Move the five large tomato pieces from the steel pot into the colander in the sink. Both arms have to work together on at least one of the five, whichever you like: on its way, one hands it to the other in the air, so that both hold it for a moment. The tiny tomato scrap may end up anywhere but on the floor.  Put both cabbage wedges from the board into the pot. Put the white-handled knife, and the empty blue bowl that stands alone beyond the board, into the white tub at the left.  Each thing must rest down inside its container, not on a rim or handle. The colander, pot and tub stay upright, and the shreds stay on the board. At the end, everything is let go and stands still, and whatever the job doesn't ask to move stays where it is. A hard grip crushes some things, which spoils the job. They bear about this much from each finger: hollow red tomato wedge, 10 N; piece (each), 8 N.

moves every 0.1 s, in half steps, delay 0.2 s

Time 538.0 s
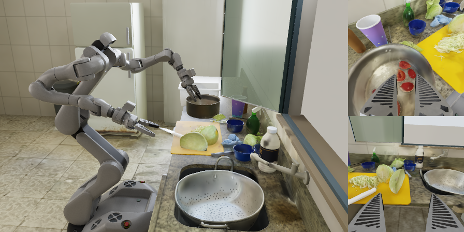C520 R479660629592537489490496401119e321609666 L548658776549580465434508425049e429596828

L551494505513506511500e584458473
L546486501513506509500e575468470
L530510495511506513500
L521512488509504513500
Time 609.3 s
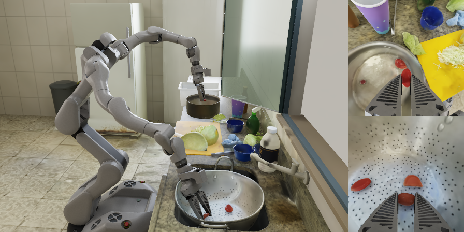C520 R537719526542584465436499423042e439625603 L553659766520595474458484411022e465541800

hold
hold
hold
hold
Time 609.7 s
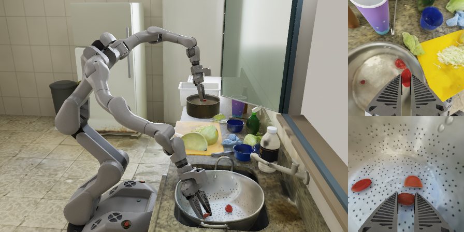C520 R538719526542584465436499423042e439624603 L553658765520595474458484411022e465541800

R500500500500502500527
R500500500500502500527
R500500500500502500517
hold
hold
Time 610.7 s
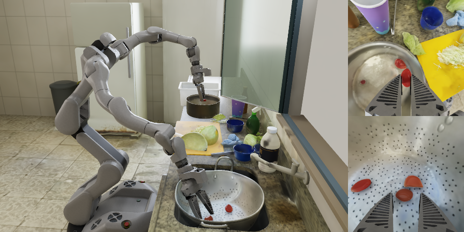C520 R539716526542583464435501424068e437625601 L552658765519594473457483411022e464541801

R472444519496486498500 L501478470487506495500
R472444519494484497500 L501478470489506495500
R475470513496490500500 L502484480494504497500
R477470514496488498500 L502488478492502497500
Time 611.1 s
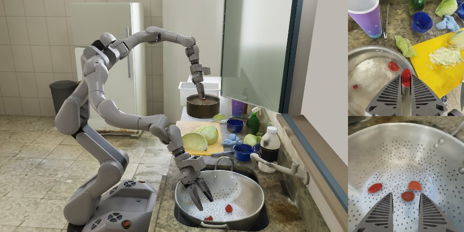C520 R537701530548581466440502420068e426626595 L551654759520592465453478415022e462541803

R482450522495484494500 L501486472490504497500
R481442526493482495500 L499482466488506497500
R480472522496488498500 L502488480494504497500
R485472526496486496500 L500490480494504497500
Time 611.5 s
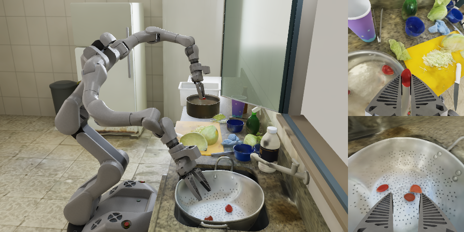C520 R534690533555577468447502415068e414625590 L550651753520589458450473418022e461541805

R487456533493482493500 L499488472490504497500
R488444535491480493500e444494486 L499486466487506495500
R487476527496486498500e467500495 L502494478494504497500
R492484535494482497500 L500494476492504497500
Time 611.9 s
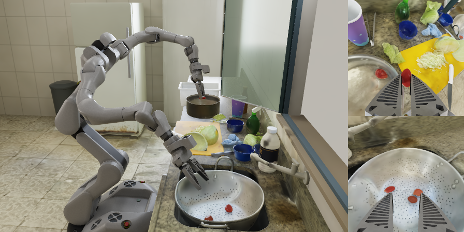C520 R534679538563572471457502410068e405624587 L550649748520586453446469421022e460541806

R499466546491478489500 L497490466488506497500
R499466546491478489500 L497492466490506497500
R502484554491476491500 L496492464488506497500
R510482561489472487500 L494490456485508495500
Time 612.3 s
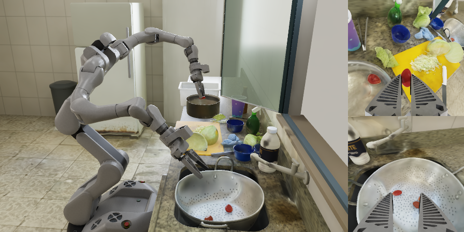C520 R535671545571566476467500406068e398623586 L549647743520583447443466425022e460542807

R507492548491480491500 L495496470490506497500
R505498552491480491500 L495496466490506497500e497520512
R512488563488474483500 L494492456485508495500e497524514
R505496548493480489500 L491504471490504499500
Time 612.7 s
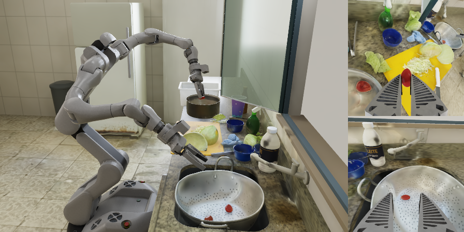C520 R538665556581556484484494401068e389623586 L548644734519577439438461432022e459545809

R499502550493480491500 L493502473490504497500
R506488562488474485500 L494492458485508495500
R503498550493480489500 L493496469490506497500
R499498550491480489500 L493498469490506497500
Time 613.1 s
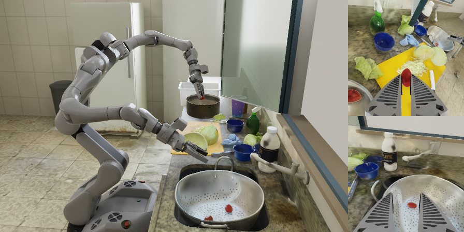C520 R540663565588548492497489401068e384624588 L546643728518572432435457438022e459547810

R501490564486474485500 L492494459485508495500
R497498553493482491500 L495498470490504497500
R493500553493482491500 L493498471490504497500
R495492567488474485500 L492494459487508495500
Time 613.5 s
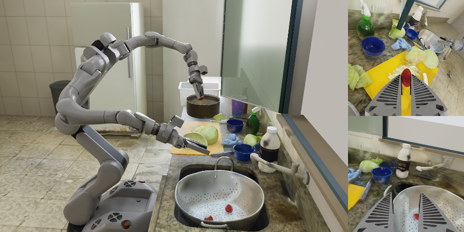C520 R541660574592539501509483402069e379625589 L544642722516566427431454444022e460549811

R494500555493480489500 L493496469490506497500
R491498549493480489500 L493498469490506497500e503522506
R488492564488474485500 L490494459485508495500
R491496549491482491500 L487508471490504499500
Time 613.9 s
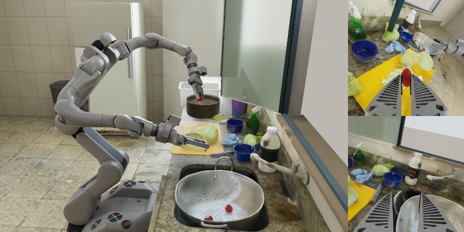C520 R541657585594530513521475405069e376626590 L543640715515560421427453450022e460552811

R489496549491482489500 L489506471490504497500
R485490566486474485500e493516513 L490494461487506495500
R487494552491480489500 L491496469490506497500
R489486549491482489500 L489496467490506497500
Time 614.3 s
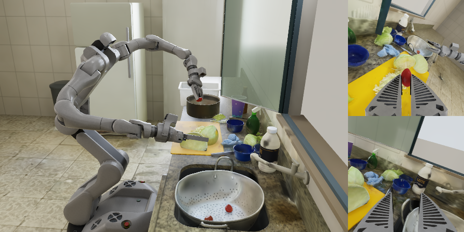C520 R539654597594522526533464413069e374628592 L540640708512553416424451458022e462556811

R484484564488476485500 L488494459485506495500
R485490552491480489500 L489498467490506497500
R485488548491482487500 L489498467490506497500
R480484562486476485500 L488494459485506495500
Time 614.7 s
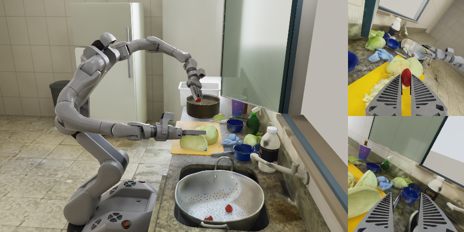C520 R536650607591515537540455420069e375629593 L538639702509546412421450465022e463558811

R485488552489480489500 L491498469488504497500
R485486552489480487500 L486498465490506497500
R478486565486476483500 L488492457487508495500
R483486550491482487500 L488496465488506497500
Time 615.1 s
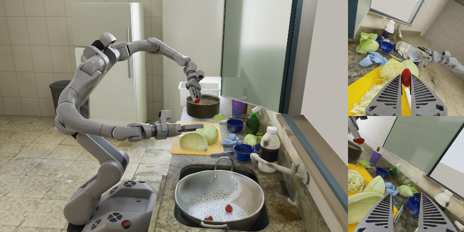C520 R534647616587511547545447429069e376630593 L536638696508540409418450471022e465561810

R483484550491482487500 L491498467488504497500e510530495
R478486565486476485500 L490496461485504495500e512532495
R483488550489480487500 L487508471490504497500
R483484550489480487500 L484506465490506497500
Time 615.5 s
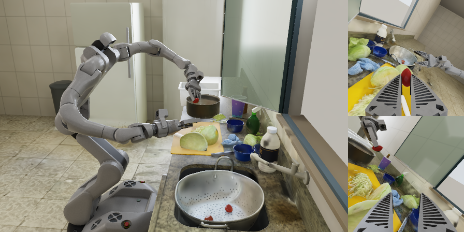C520 R529643628580505560549435441069e380632594 L533636688504531405415451480022e468565808

R478486563486476485500 L486498457487508495500
R483488552489480487500 L491500467490504497500
R485486550488482485500 L490502465490504497500
R480486564486478483500 L490498457487504495500
